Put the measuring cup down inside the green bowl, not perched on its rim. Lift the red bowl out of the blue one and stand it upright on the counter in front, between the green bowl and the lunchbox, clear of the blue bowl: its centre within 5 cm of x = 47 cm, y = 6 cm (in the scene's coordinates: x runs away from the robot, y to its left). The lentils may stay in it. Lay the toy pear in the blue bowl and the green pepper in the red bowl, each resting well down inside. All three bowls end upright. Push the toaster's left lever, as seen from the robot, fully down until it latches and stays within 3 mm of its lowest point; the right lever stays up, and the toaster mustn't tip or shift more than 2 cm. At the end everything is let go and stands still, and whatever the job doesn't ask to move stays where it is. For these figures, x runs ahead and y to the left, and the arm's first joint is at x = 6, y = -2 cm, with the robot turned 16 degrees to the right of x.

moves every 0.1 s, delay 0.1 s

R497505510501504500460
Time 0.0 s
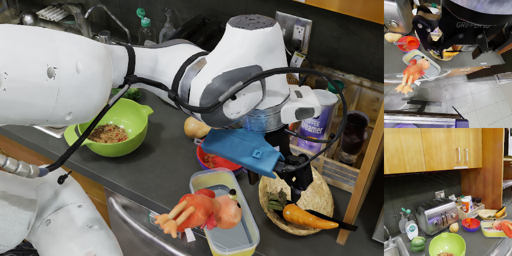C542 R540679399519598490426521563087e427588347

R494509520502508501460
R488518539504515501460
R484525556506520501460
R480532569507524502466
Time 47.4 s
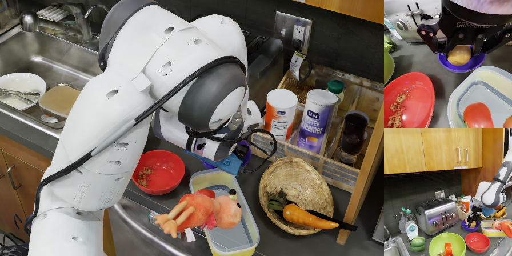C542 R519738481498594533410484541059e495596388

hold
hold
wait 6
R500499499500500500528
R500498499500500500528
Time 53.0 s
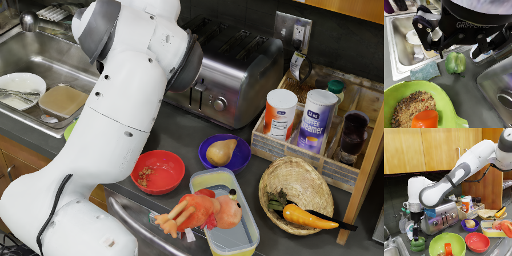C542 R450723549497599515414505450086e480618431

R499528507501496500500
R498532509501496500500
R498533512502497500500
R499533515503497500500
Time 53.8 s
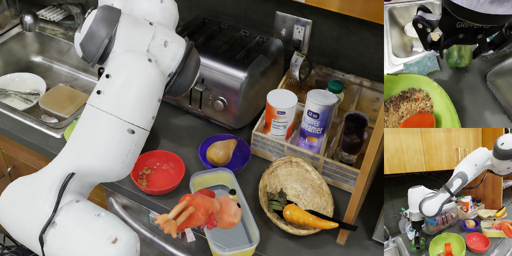C542 R450736549497599511415504447087e479624435

R500513511505499500500
R500509511505499500500
R500507511505499500500
R500507510504499499500
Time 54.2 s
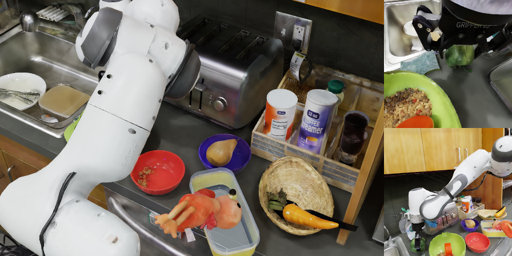C542 R450739549497599511415503447086e479625436

R500507509504499499500
R500507507503500500500
R500506505
R500503504
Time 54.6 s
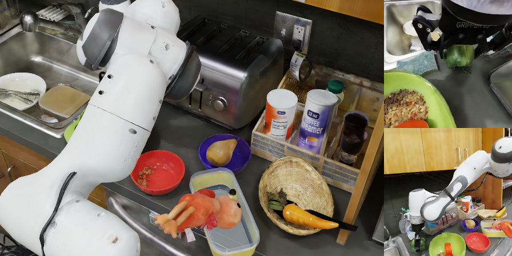C542 R450740550497599514416505446086e480626437

R500500502
hold
R499498500
R499498499
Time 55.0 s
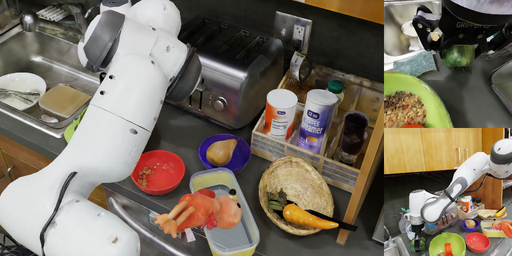C542 R450741551497599515416506446086e480627437

hold
hold
hold
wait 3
R501499498500499500460
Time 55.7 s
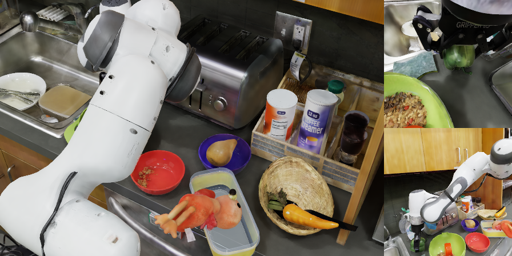C542 R450741552497599515416506447086e480627437

R501499498500499500460
R501499498500499500460
R500500498499499500460
R501491497499499500460
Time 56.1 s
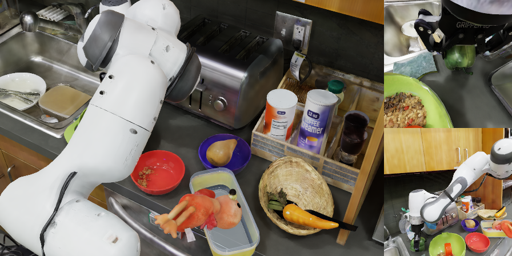C542 R450740552497599515416506447076e480627437

R501483496499499500460
R502468495
R503455492
R503454489
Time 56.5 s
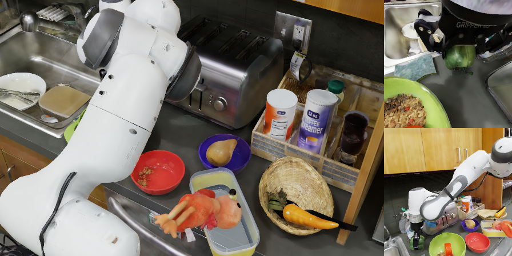C542 R450736553497599517416507447076e480625436

R502458486
R500474485497499501490
R498487486497499501490
R497497487497499501490
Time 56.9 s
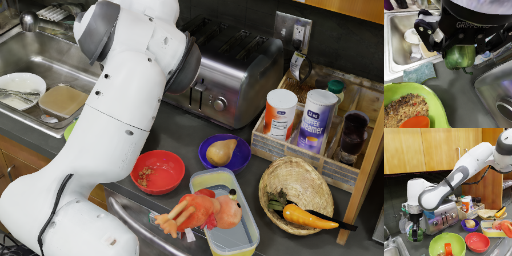C542 R451724553499598518416508447076e480620433

R497500488497499502490
R498500490497499502490
R499499491497500502490
R499497493
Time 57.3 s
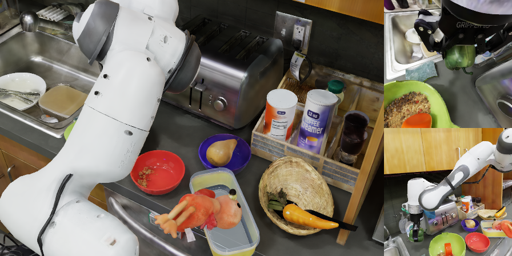C542 R451725551498599517416507447076e479619432

R499497494
R499497496
R499498498
hold
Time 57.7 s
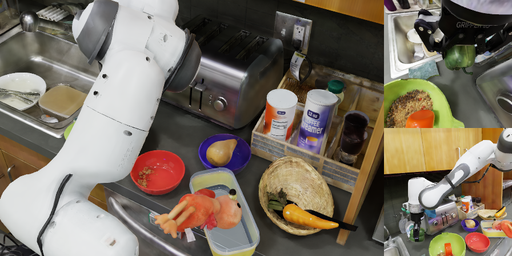C542 R451724550497599515416506447076e479618432

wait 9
R497492494500503500490
R494483488500505500490
R494470470500511500490
R497459453499516499490
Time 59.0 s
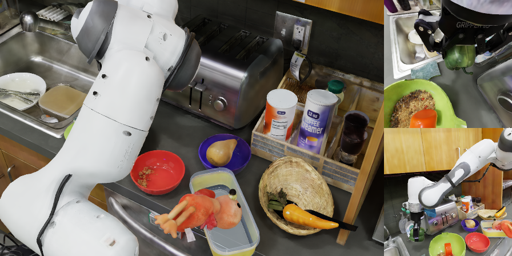C542 R449722549496599515415504448076e479616430

R507457433499521498490
R517460418499523497490
R529472409500525496490
R537483406501525495490
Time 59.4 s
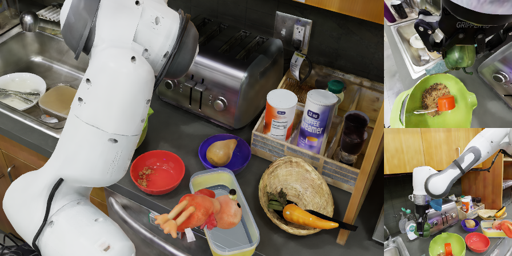C542 R448711533496599512407501463076e477602418

R543493406502526495490
R546498408503526494490
R548499411503526493490
R549499413504524492490
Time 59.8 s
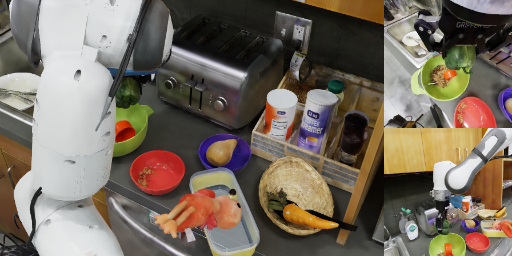C542 R458709507497600509401498487076e465588398

R549503416504524491490
R550507419505523490490
R547521429505523490490
R541533438506522492490
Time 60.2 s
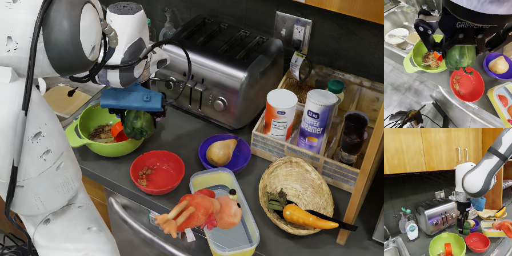C542 R470714481502600508401501512076e446582384

R528543461505518494490
R519548480505515496490
R509544498504509498490
R500540510505505501490
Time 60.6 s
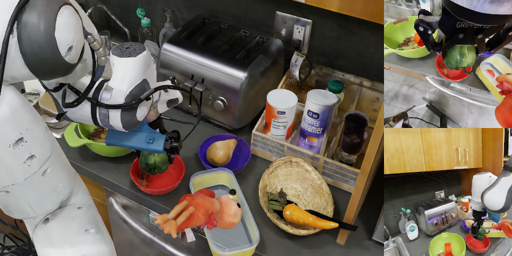C542 R480727465512599507405509529076e444582382

R493531516506503504490
R490524518507502505490e581511516
R490514521507502506490e561510511
R491507521506502505490
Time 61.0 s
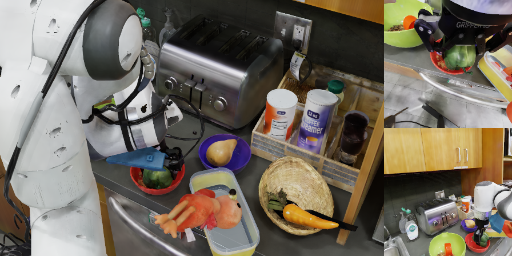C542 R481737462514599507406511531076e461584389

R493501521505501504490
R494497520505500502490
R495496518505500501490
R496495517504500501490
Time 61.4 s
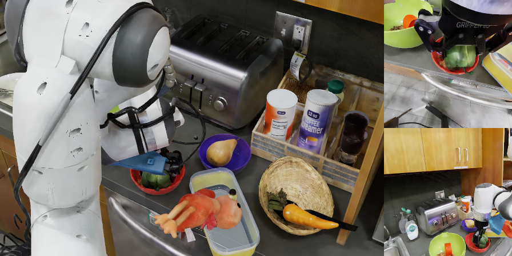C542 R480739464511599508406508532076e468585390

R497496514504500501490
R498498509
R499500504
hold
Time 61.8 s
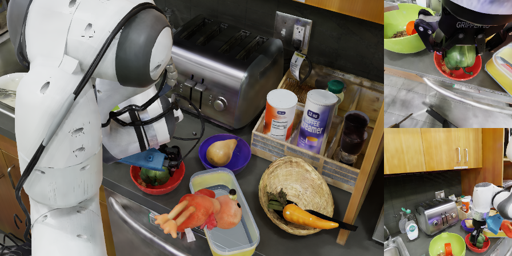C542 R479738467511599512406506532076e469585390

hold
hold
hold
R500499500500500499514
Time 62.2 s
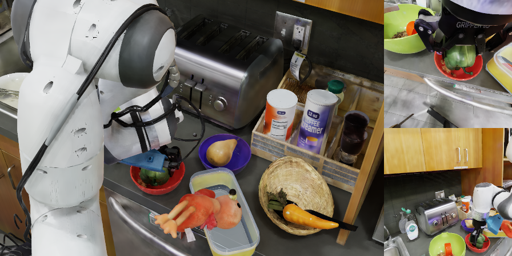C542 R479738468510599512406505533076e470586390

R500499500500500499511
R500499500499500499511
R501499499499500499505
R501490498
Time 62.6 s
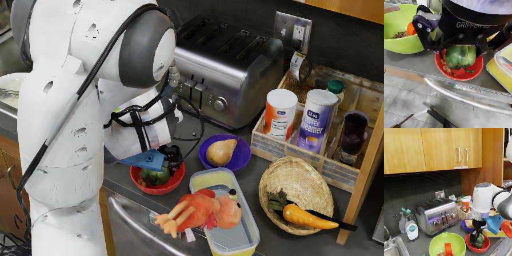C542 R479738468510599512406505532087e469585390

R499482496
R500474494
R502470487499499496500e407490478
R506466490500500495500e412492474
